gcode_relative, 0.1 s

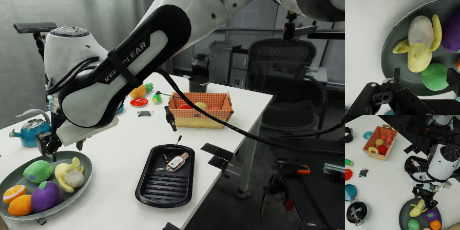R 825 3 111, 34 -7 -94, 50 86 12, 69. Camera 461 407 472, 13 -87 -48, -99 -13 -3

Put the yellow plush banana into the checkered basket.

G91 G1 X4.4 Y-0.9 Z-12.7 A0.0 B0.0 C0.0 S70.3
